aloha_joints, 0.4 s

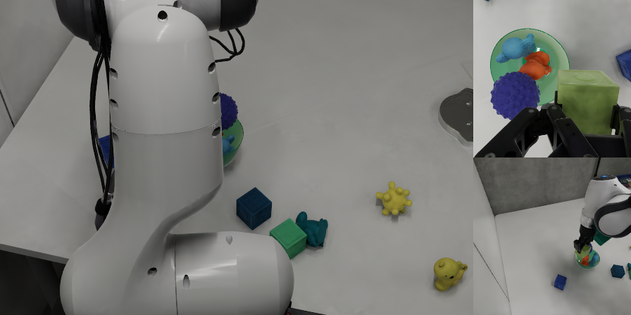R joints 17 29 3 -115 -5 144 14, 575 207 204, 2 -1 -100, -19 98 -2, 48. Camera -326 -140 1115, 63 14 -76, 22 -98 0
[0.289, 0.501, 0.061, -2.002, -0.090, 2.505, 0.238, 0.55]

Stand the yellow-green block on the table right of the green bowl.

[0.213, 0.429, 0.012, -2.061, -0.007, 2.478, 0.305, 0.09]
